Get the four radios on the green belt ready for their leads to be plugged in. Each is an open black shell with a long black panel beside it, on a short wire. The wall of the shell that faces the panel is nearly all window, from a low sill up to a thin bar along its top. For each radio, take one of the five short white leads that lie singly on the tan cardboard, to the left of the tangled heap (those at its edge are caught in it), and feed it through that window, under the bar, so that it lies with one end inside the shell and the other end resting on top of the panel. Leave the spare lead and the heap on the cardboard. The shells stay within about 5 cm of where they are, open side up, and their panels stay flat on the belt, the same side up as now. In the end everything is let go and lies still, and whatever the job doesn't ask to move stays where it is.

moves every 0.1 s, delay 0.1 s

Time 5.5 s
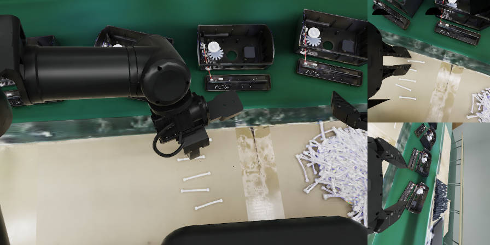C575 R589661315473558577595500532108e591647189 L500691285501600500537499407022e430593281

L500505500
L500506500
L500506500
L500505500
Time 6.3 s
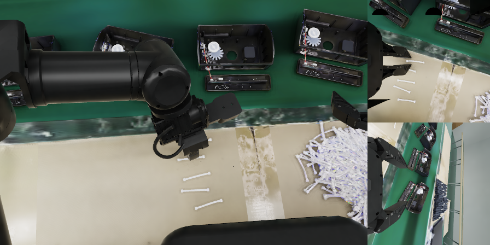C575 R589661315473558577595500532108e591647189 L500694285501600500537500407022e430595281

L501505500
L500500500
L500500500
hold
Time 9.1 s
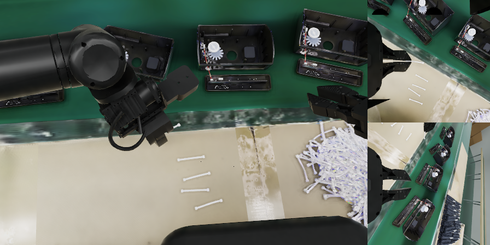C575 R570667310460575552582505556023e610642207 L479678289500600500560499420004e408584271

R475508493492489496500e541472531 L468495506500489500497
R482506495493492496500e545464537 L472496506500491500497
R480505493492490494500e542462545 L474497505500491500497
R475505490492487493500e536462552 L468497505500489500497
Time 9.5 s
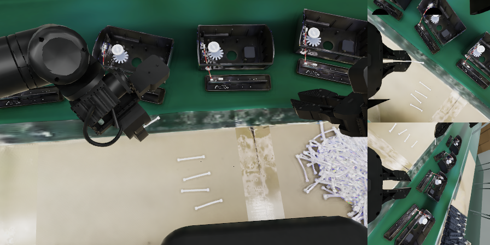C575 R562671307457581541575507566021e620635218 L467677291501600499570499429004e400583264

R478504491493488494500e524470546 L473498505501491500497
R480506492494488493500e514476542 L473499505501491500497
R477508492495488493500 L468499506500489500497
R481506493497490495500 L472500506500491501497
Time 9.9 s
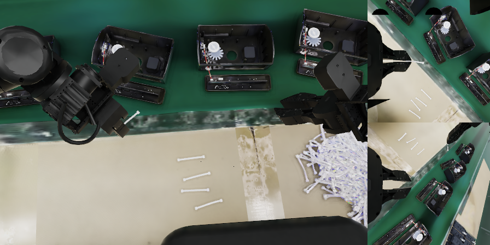C575 R552674302459588525563508577021e627626234 L455676293501600500580499440004e393583256

R481506493498490495500e500485532 L473500506500491501497
R478508490497488493500e497482539 L468500506500489500497
R482507492497490494500 L471500506500490500497
R482506493499490494500 L472500506500490500497
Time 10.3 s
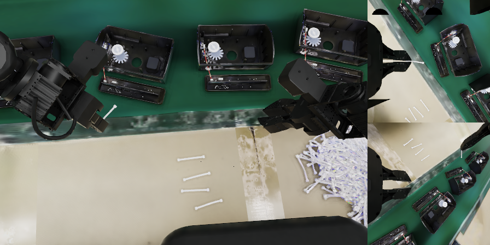C575 R545677299462591516553507584021e626621246 L445676295500600500586500450004e388583250

R477507490499488493500e486486538 L468500506500489500497
R480506491499490494500e488486533 L471500505500491500497
R482506493500490493500 L472500506500491500497
R479508489499488492500 L468500507500489500497
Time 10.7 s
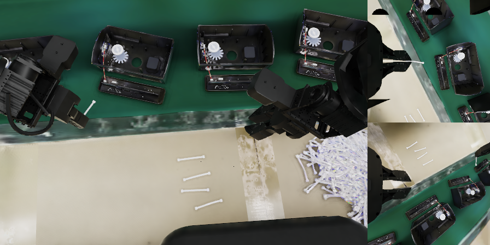C575 R536680294470595509540504592021e619617260 L433676297501600500593499463004e385584243

R481506490499490494500 L471500506501490500497
R483506492500490494500 L472500506500490500497e495505488
R480508489500488493500e473487530 L468500507500489500497
R482506490501489494500 L471501506500490500497
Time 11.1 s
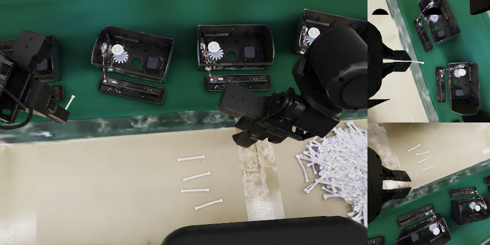C575 R529683290476597504527502596021e611615269 L422676299501600500597500475004e383585239

R483506492501489493500 L472501504500490500497
R480508489500488492500 L468501505500489500497
R482506490500490494500 L472500505500491500497
R484506492501491495500 L474500505500491500497
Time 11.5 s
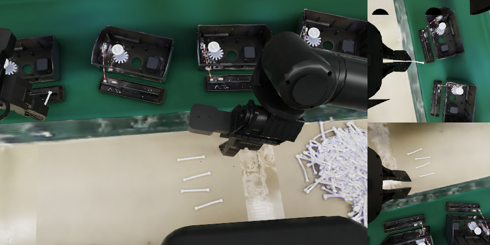C575 R521686285486599501510500599021e597611280 L409677301500600500600500491004e381585236

R484507492501490494500e471483518 L474499506500491500497
R485506491500490495500e471481518 L474499505500491500497
R491503498501493496500 L482500504501494500497
R492503497501495496500 L485500503500495500497
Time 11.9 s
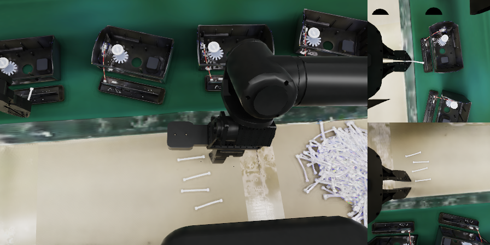C575 R515689282492600500499500600021e588607286 L401677303500600500600500500004e381585235

R491504495500495497500 L487499503500495500497
R492503496500495497500e483483509 L489499502500496500497
R494503497500496498500e486478510 L491500502500497500497
R496501501502496498500 L492500501
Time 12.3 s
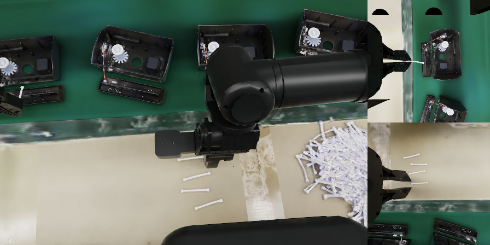C575 R512690279496600499493501600021e581604289 L396677304500600500600500506004e381585235

R497501499501497498500 L493500501500498501497
R496501498 L494500501500498500497
R496502499500498498500e490481506 L493500502500497500497
R496502498500497498500e488476507 L493500502
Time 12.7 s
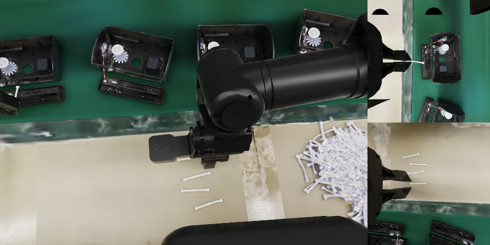C575 R510691277498600498489502599021e577599290 L393677304500600500600500510004e381585235

R499500503502497499500 L496500501
L498500501
Re498494501
Re498494501
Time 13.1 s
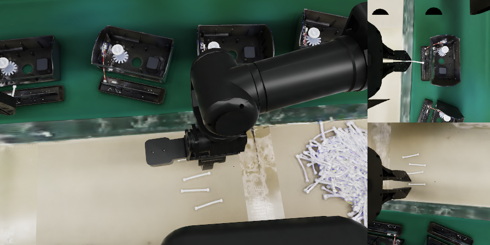C575 R509691278499600500486500599021e575595292 L392677304500600500599500510004e381585235

hold
hold
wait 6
R499502499500501500500
R499504499500502499500
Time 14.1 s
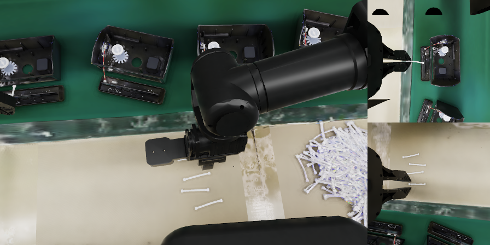C575 R509691278499600500486500599021e574593292 L392677305500600500599500510004e381585235

R499505499499503499500e494491502
R499505499e495489502
R502504502
R501504501
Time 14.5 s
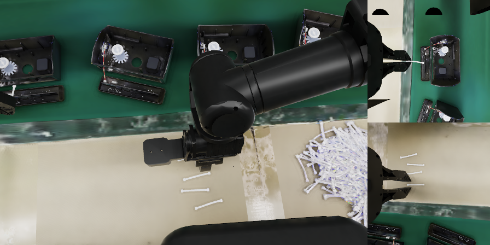C575 R509693278499600499489501599021e573591293 L392677305500600500599500510004e381585235

R500505500
R500505500
R501506499e498496501
R501506499e498496501
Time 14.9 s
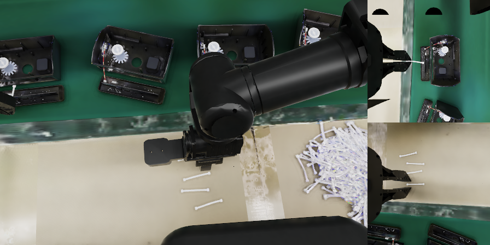C575 R509694278499600499489501599021e572592293 L392677305500600500599500510004e381585235

R502504502
R500500500
hold
hold
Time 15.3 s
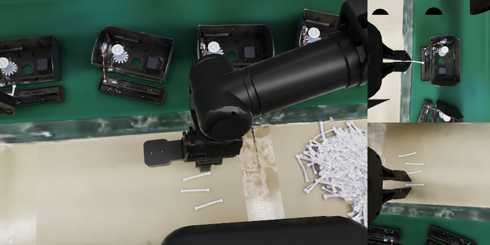C575 R508695277499600499489501599021e572590293 L392677305500600500599500510004e381585235

hold
R500500501500500500479 L500509503
R500500501500500500479 L500518507
R501501499499500500486 L500524510500499500497
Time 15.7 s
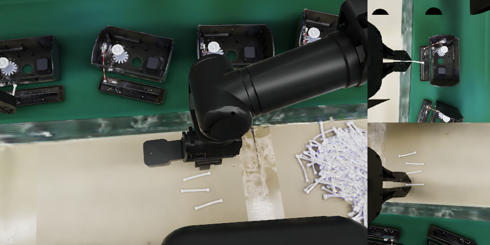C575 R508695278499600499489500599004e571590293 L392680306500600500599500510004e382586237

L499525512
R500496500 L498518516
R500492499 L497511519
R500479501 L496507520
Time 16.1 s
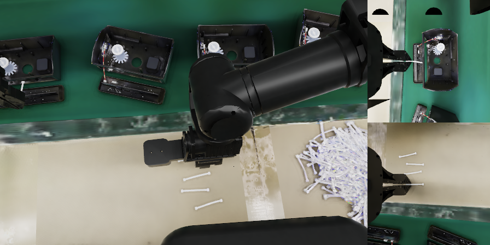C575 R509694277500600498489502599004e572589293 L392687314500600501599500511004e385588244

R500469502 L496506519
R498478504 L498504510500499500518
R498492503 L499502502500499500518
L498502498499499500515
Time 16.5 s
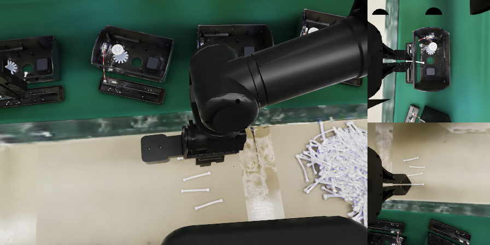C575 R508686277499600498489501599004e572585293 L391688319500600501599500511010e389588250

L499501499499499500506
hold
L499502498
hold
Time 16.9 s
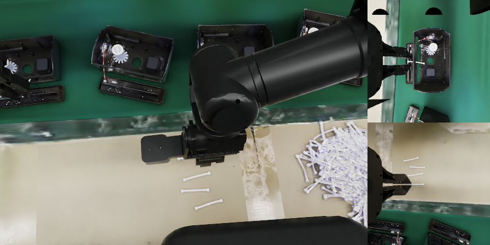C575 R508686277499600498489501599004e572585293 L391688319500600500599499512020e389588250

hold
L500493498
L500486496
Re499493500 L501481492
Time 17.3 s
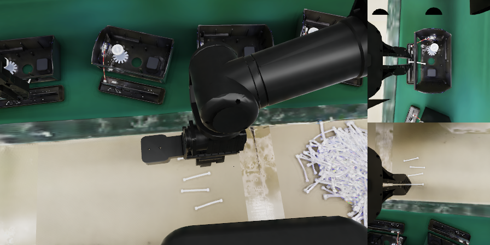C575 R509686277499600498489501599004e572584293 L391687317500600499599500512020e388588249

Re498492500 L503482491
L503485491
L503488493
L502490494
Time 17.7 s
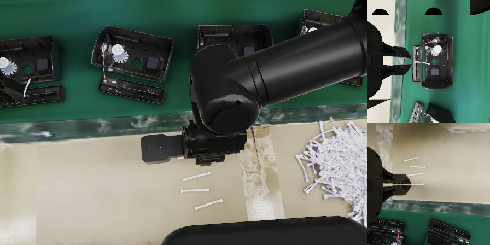C575 R509686278499600499489501599004e572583293 L391681313500600500599500512020e385586245

L501492495
L501493496
L501494497
L501494497
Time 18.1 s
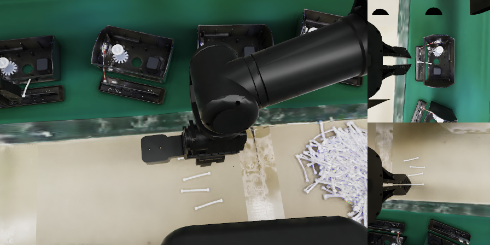C575 R509686277499600499489501599004e572583293 L392678311500600500599500512020e384585241

L501495497
L501495497
L501496498
L501497499
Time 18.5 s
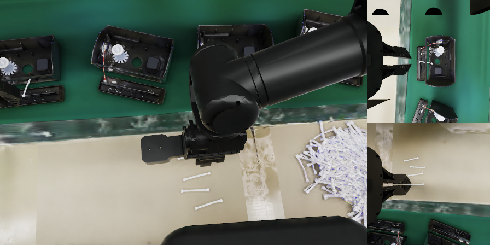C575 R509686277499600499489501599004e572583293 L392677310500600500599500512020e383585240

hold
hold
hold
R511496506500507500497 L512498495501505500500
R522491511500513500497 L524498490501510500500
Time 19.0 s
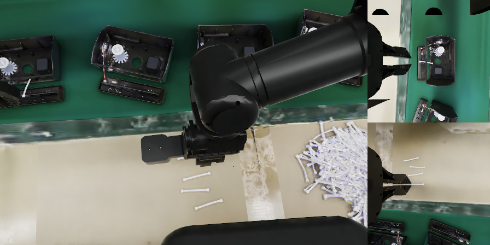C575 R510685277499600498492502600004e575582293 L393677308500600500600500510020e383585239

R527490516501515500497 L532498488500512500500
R526490515501515500497 L534498488500513500500
R521492512500512500497 L528498490501510499500
R521493512500512500497 L527498490501510500500
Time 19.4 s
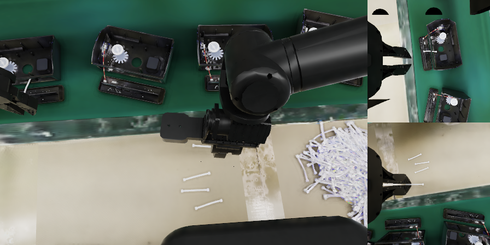C575 R519682282499600499510501599004e584579292 L405676304501600500600499495020e382585237

R523492512500513500497 L530498488500512500500
R521494511500511499497 L528499490500511499500
R521495512501512500497 L527499490500511500500
R524495514501515500497 L532500487500512500500
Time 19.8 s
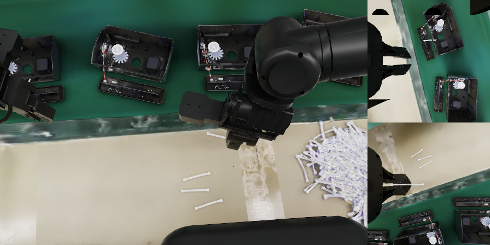C575 R528679287499600500529501596004e595577289 L416676299500600500598500478020e382585237

R521496511500512500497 L527500489500510500500
R521497511500512500497 L526501489500511500500
R525497513500515500497 L531501487500513500500
R521498511500512499497 L526501489500510499500
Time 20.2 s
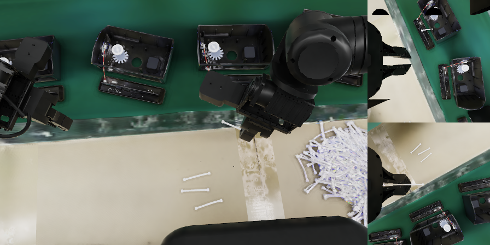C575 R537678292499600500546501589004e604576285 L428676294500600500593500462020e382585239

R521498512500512499497 L525501490500510499500
R525498514500515500497e524506486 L530502488500513500500
R521499512501512500497e520507488 L525501490500511500500
R520501510500512500497 L523502491500510500500
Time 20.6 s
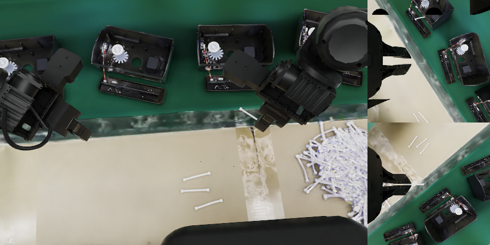C575 R545677296499600501559500580004e611576280 L437676290501600500587499450020e384585242

R525500512499515500497 L528502489500513500500
R521500510500511500497 L523502491500510499500
R521500511501512500497 L523502490500510499500
R526500514500515500497 L529502488500513500500
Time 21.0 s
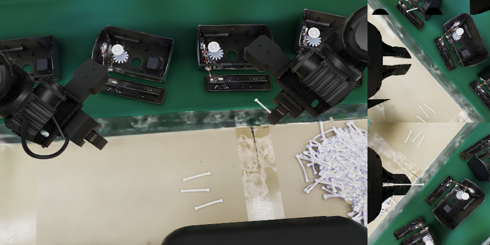C575 R553677300499600501573500568004e618577275 L447677286501600500578499437020e387585247

R521501511500512500497 L523501490500510500500
R520500511500512500497 L522502491500510500500
R526500513500515500497 L528503488500513500500
R521501512500511499497 L522502490500510499500
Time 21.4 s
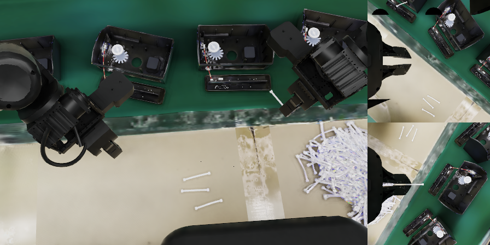C575 R561677304499600500583501555004e622577271 L456678282501600500567499426020e390586252

R520501510500512499497 L522502491500509500500
R525500512500515500497e512506487 L529503488500512500500
R522500511500512500497 L523503489500510499500
R519501509500511500497 L522504490500509500500
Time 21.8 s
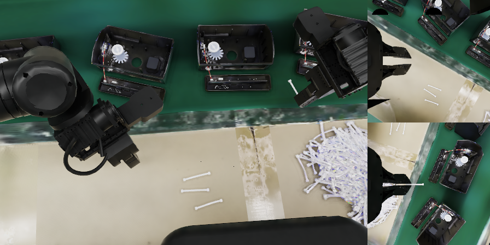C575 R571677310500600501593500538004e626579267 L466679277501600500554499416020e397586261

R522501510500513500497 L530505488500512500500
R522501510500512500497 L527505487499511500500
R521501509500511500497 L525507488500509500500
R522501511500513500497 L530510487500509500500
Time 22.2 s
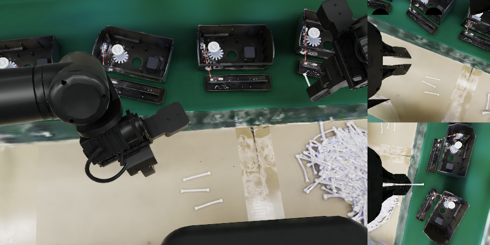C575 R578677313499600501597500525004e629579264 L476680274501600500543500410020e404588267

R523501511500513499497 L529510485499509499500
R522500510500512499497 L526511487499507499500
R520500510500511500497 L525512490500505500500e525506515
R518500509500510500497 L522512491500504500500e524506513
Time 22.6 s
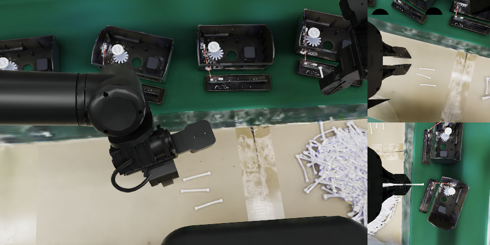C575 R587677317500600501600500506004e631580261 L488685268501600500531499405020e414591274

R515500507500508500497 L517510492
R509500504500505500497 L509506496500501500500
R509500504500505500497 L507504496500502500500
R510501504500506500497 L509505497
